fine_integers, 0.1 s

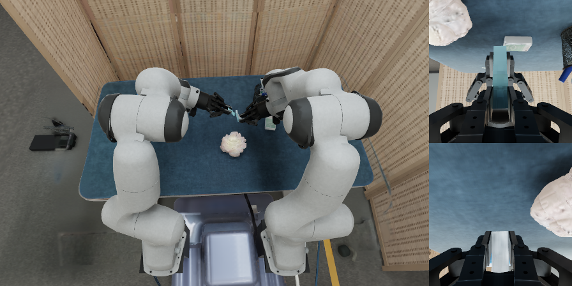R 519 -101 113, 7 74 -67, -100 10 0, 18. L 527 -25 172, -9 -90 -44, 100 -9 0, 16. Camera -148 20 1126, 46 1 -89, 0 -100 -2
51881,-10068,11268,-16270,17963,7214,1822,52724,-2461,17194,16150,14753,-10177,1615

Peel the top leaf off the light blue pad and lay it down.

51902,-10070,11245,-16290,17960,7232,32,52836,-1875,16991,16170,14789,-10144,1618
